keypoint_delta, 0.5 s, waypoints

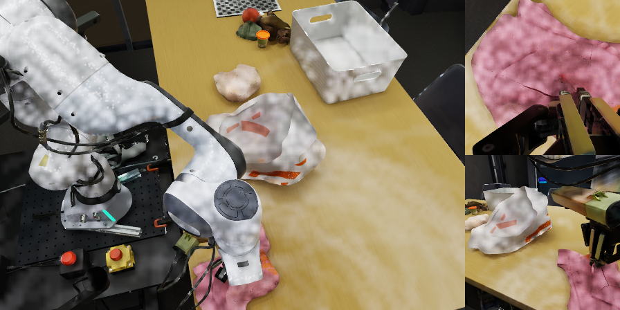R 7 797 239, 0 100 0, 56 0 83, 14. Camera 879, 0 82 58, 100 0 0

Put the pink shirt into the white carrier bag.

R508329564508499511493499488
